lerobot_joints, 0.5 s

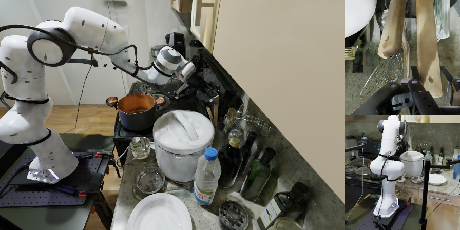R joints 10 23 9 -97 -80 131 106, 777 106 256, 71 -51 -49, 60 80 3, 27. Camera 556 -519 639, 2 80 -59, 100 -2 0
{"j1.pos": 9.8, "j2.pos": 22.5, "j3.pos": 8.9, "j4.pos": -97.2, "j5.pos": -80.1, "j6.pos": 131.3, "j7.pos": 105.7, "grip.pos": 31}

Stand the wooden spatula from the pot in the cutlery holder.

{"j1.pos": 9.9, "j2.pos": 23.7, "j3.pos": 8.9, "j4.pos": -95.7, "j5.pos": -79.2, "j6.pos": 131.2, "j7.pos": 105.4, "grip.pos": 0}
